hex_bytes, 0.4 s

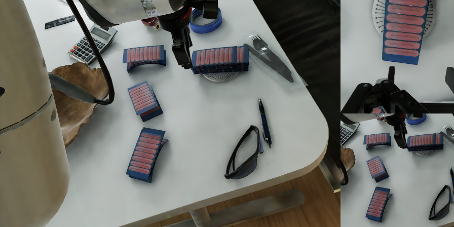R -121 635 643, 2 100 1, -3 2 -100, 70. Camera 717, -21 78 59, 97 25 0

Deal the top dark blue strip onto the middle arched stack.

82579F87E7F67FA87C34D
